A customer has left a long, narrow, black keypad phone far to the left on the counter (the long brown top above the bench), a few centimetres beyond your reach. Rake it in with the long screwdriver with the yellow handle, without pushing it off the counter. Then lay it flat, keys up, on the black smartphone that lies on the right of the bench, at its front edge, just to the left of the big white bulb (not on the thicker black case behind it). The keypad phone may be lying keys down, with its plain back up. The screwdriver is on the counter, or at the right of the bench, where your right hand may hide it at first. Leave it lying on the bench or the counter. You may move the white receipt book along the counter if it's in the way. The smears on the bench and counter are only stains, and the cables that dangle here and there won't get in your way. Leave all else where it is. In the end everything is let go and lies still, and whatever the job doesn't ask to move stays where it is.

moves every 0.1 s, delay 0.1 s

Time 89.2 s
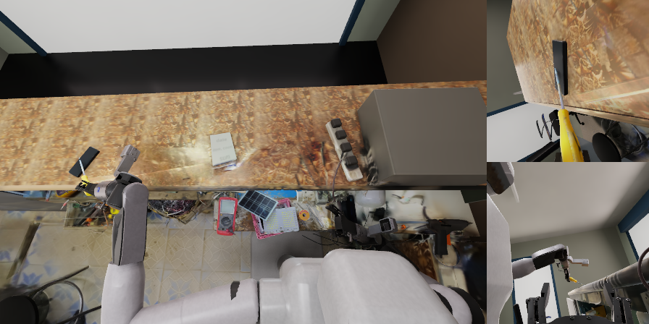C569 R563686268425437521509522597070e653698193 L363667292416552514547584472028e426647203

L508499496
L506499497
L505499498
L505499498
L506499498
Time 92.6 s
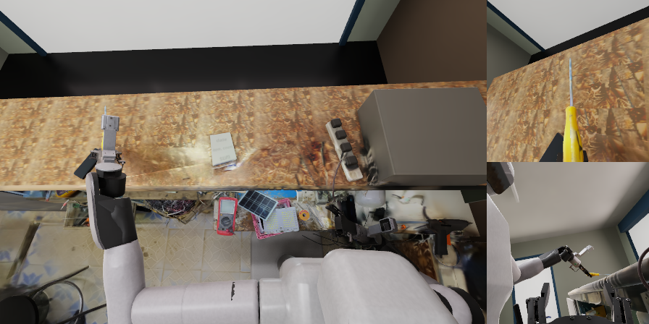C569 R563686268425437521509522597070e653698193 L370669330443557559579558520024e425652215

L513500511512495488490
L514500510512495488490
L516499509511495488490
L517499508511494488490
L518499508510493488490
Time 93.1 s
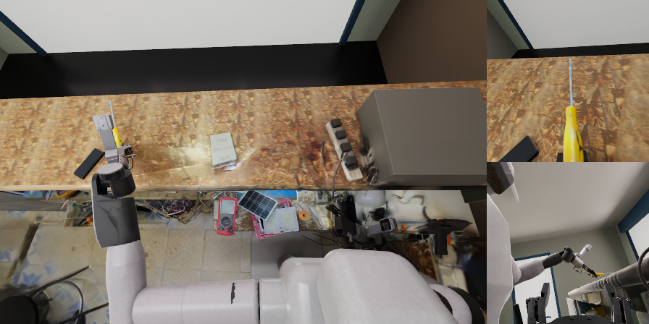C569 R563686268425437521509522597070e653698193 L379672336452558566588531536023e425653215

L519500507509493487490
L520500506509493487490
L521501506509492487490
L513512504505494492490
L506520502502497497490
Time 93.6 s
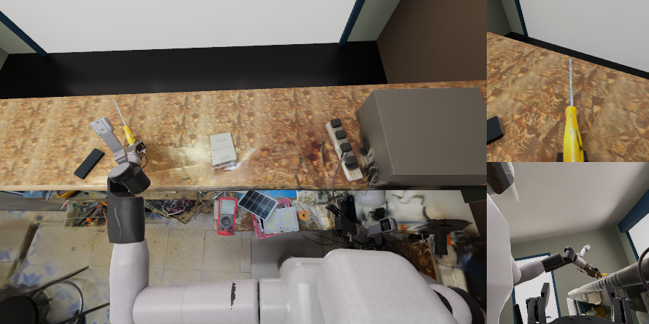C569 R563686268425437521509522597070e653698193 L390676339458559569586502550023e425654215

L501515499
L499511498
L498509500
L498506500501500501521
L498500500501500501521
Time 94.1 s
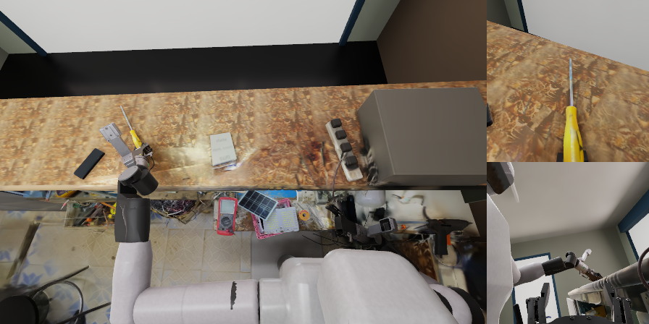C569 R563686268425437521509522597070e653698193 L391684339458559569586500552024e425654215

L498499499500499500517
hold
hold
hold
hold
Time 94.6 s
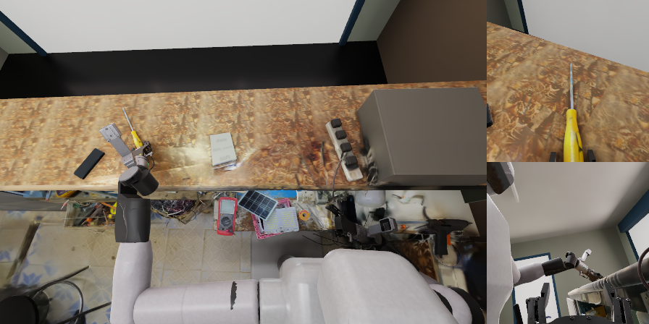C569 R563686268425437521509522597070e653698193 L391684340458558570585500552042e425655214

L503484494
L508469489
L507472496
L502485502
L500496501
L499496501
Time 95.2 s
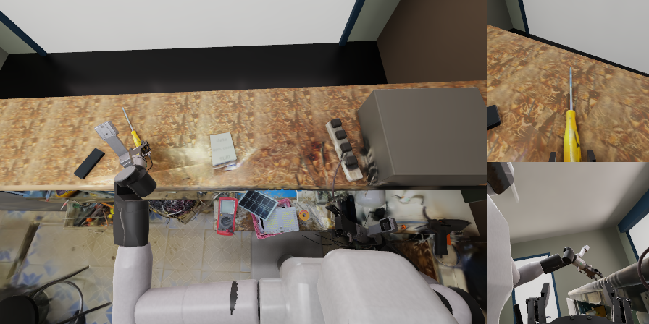C569 R563686268425437521509522597070e653698193 L393677337458559569585500552043e425656214

L499496501
L499496501
L499496501
L500498500
L500499500
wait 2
L492489491501494501460
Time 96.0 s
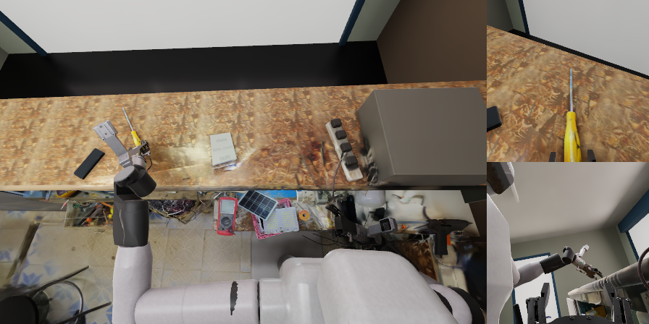C569 R563686268425437521509522597070e653698193 L393676337458559569585500552043e425656214

L483479483501488502460
L477485484502485501470
L473497486502484501490
L483504491500491501500
L487508492499492500500
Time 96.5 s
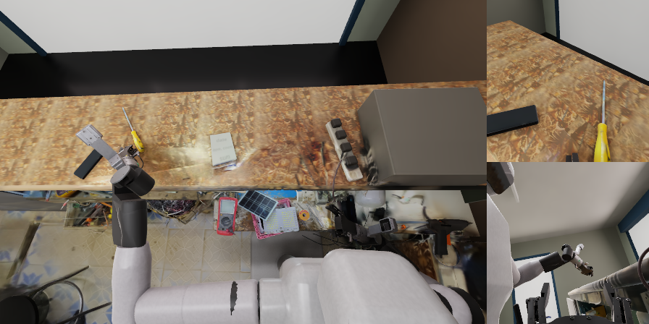C569 R563686268425437521509522597070e653698193 L383670330442556560572500569000e425656214

L483508490500489500500
L483508491500489501500
L490506495499494501500
L493506495499496500500
L491506493500494500500
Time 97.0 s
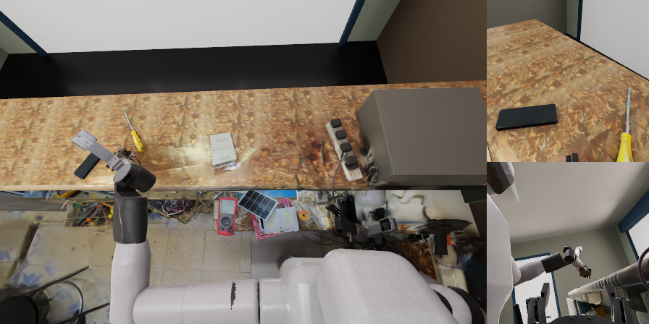C569 R563686268425437521509522597070e653698193 L376672326433554551560500580000e425654215

L491506494499494500500
L494506496499496500500
L494505496499496500500
L494505495499496500500
L494504496500497501500
